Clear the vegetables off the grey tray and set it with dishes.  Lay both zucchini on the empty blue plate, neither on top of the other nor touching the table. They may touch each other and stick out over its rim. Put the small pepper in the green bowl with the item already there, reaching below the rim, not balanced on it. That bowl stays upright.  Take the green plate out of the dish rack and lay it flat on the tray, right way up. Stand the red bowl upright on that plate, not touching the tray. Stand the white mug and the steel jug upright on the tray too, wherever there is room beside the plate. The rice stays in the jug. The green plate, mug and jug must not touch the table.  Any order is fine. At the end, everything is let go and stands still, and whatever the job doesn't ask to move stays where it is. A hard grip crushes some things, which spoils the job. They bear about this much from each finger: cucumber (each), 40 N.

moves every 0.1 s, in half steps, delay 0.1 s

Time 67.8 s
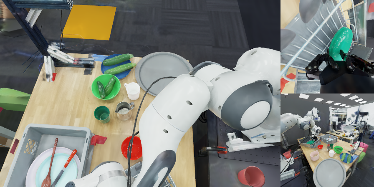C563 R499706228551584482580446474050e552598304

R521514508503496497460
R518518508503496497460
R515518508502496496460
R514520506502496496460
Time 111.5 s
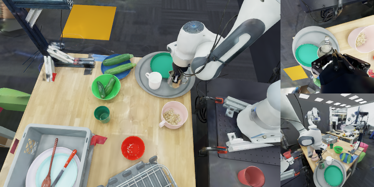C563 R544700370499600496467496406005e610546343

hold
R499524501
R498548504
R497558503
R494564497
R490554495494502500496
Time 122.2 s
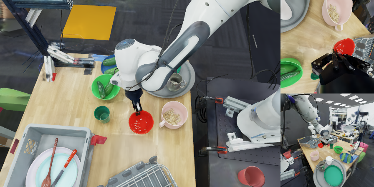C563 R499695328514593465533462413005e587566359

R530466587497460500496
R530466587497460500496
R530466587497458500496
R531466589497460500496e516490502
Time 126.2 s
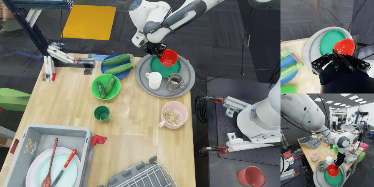C563 R527707415538592495590461482005e594580378

R490500501496494501496
R493502498e489502494
R497502497
R497500494
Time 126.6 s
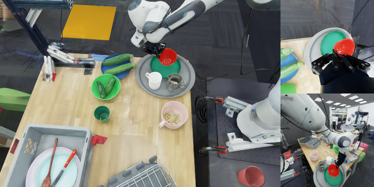C563 R526707415538592495591461486005e593580378

R499498493
R500496494
R503498497
R501498499
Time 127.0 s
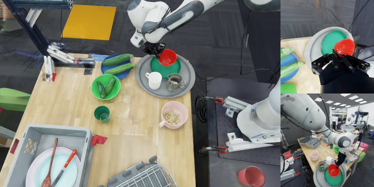C563 R526707415538592494591461486005e593581377

hold
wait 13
R501522499
R499546499
R499556499
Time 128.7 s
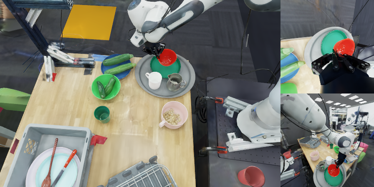C563 R526708415538592494591461485005e592581377

R497562497
R497554500
R496544504
R494530508
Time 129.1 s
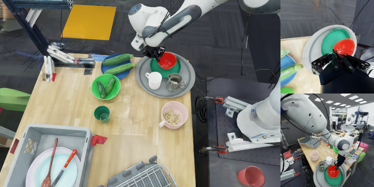C563 R526714413538592493591461486005e591583378

R491520511
R491516511
R491514511
R491514511503500500528
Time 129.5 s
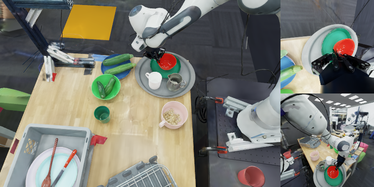C563 R526715413538592492591461486005e591584378

R493516510503500500528
R493514510503500500526
R494512505501500499516
R496508501501502499506
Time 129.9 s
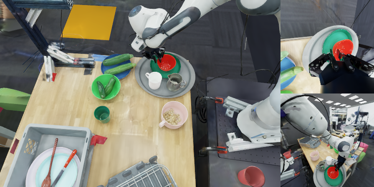C563 R526716415538592494591461486033e591585379

R496502498
hold
R500494497
R503494497
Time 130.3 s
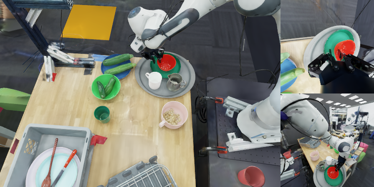C563 R525717415538592494591462485032e590587379

R506496497
R507496499
R506496500
R493470501
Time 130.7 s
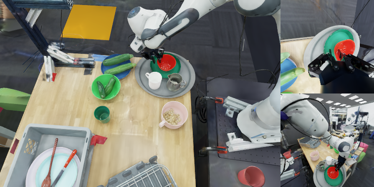C563 R525717415538592494591461485032e590587379

R481444504
R480402499
R486370491
R492368477501500516518
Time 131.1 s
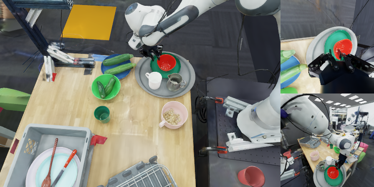C563 R522708416539592495591461485032e591583377

R497380465500500530518
R507396449502500542534
R517406440503498550525e599356421
R525410430504498551536e599356401
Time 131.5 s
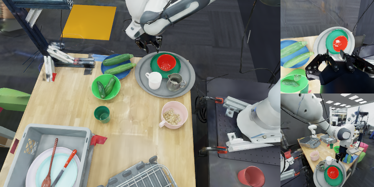C563 R515691412522598496596478483063e599570372

R531408427507496548526
R534434443507496534516
R539460463506498519507
R537486479504498507500
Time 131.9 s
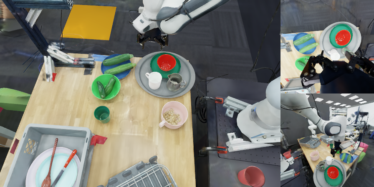C563 R516680405503600499599497483089e609557363

R526498487500498506500
R516500491498498507500
R511500495498498507500
R511496498
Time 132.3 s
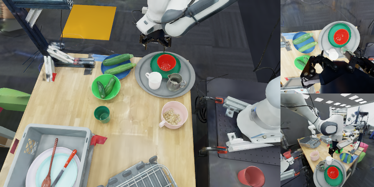C563 R518680403501600499599499483089e610554360

R508494500
R504494499
R499496499
hold
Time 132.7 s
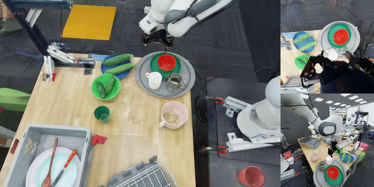C563 R520679403500600500599500484089e611553358

hold
R496502498
R496502498
R496502498
R496502498
R496502498
R496502498
R497502500
R497502500
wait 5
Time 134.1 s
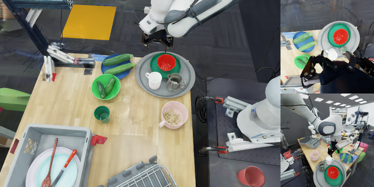C563 R519679403500600500599500484089e611552358

hold
R497500503
R497498503
R497498503
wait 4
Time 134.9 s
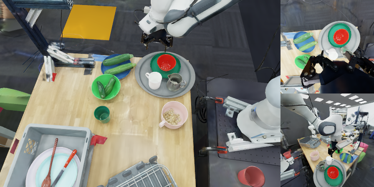C563 R519679403500600500599500484089e611553358

hold
hold
hold
hold
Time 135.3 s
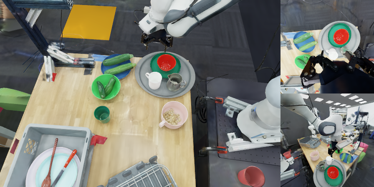C563 R519679403500600500599500484089e611553358

hold
hold
hold
hold
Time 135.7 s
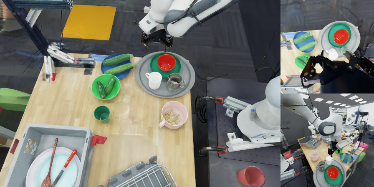C563 R519679403500600500599500484089e611553358

done
